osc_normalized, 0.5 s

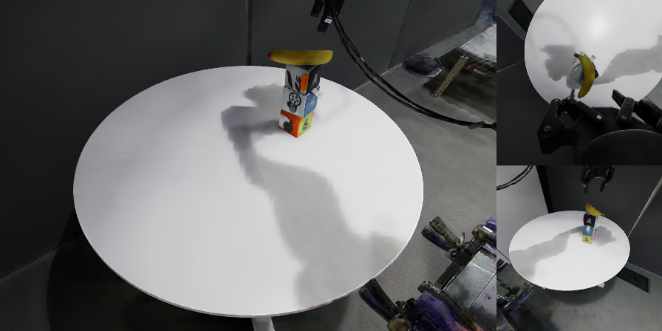R 754 -196 338, 16 19 -97, -80 60 -2, 84. Camera 215 473 679, 55 -45 -70, -64 -77 1

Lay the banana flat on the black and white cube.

[-0.001, -0.002, -0.005, 0.000, 0.000, 0.000, -0.99]
